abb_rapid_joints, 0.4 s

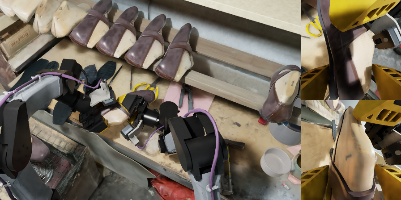R joints 29 132 59 75 -50 -98, 378 128 118, 18 98 2, -17 1 99, 93. L joints 7 96 66 -50 35 66, 334 176 114, 21 -56 -80, -89 -45 9, 85. Camera -78 -79 814, 59 14 -80, 24 -97 1
T_ROB_R: MoveAbsJ [29.4,131.7,58.8,75.3,-50.5,-97.5], vmax, fine, tool0;
T_ROB_R: g_MoveTo 92.6;
T_ROB_L: MoveAbsJ [7.0,96.3,65.7,-49.8,35.4,65.6], vmax, fine, tool0;
T_ROB_L: g_MoveTo 84.7;

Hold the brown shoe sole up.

T_ROB_R: MoveAbsJ [24.7,130.5,52.0,79.6,-54.8,-97.1], vmax, fine, tool0;
T_ROB_L: MoveAbsJ [7.1,96.1,65.7,-49.9,36.2,65.5], vmax, fine, tool0;
T_ROB_L: g_MoveTo 44.1;
